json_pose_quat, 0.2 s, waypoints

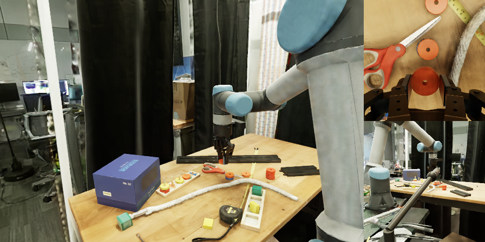R 540 -171 99, 0 0 -100, -92 39 0, 33. Camera 79 500 466, 70 -67 -24, -70 -71 -5
{"arm": {"position": [0.540, -0.171, 0.099], "rotation": [0.001, 0.551, -0.834, -0.001], "gripper": 0.033}}

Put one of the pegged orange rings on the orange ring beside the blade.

{"arm": {"position": [0.503, -0.232, 0.093], "rotation": [0.001, 0.541, -0.841, -0.001], "gripper": 0.015}}
